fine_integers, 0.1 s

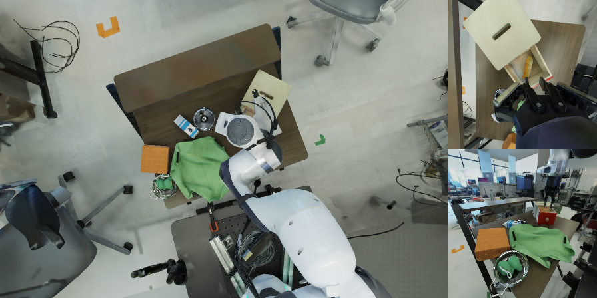R 615 -62 128, 11 -17 -98, -97 -25 -7, 36. Camera 501 54 1126, 6 -2 -100, -22 -98 0
61472,-6198,12766,24131,-18875,2953,3584

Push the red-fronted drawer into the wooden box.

58711,-4176,12959,24722,-16480,5533,3637
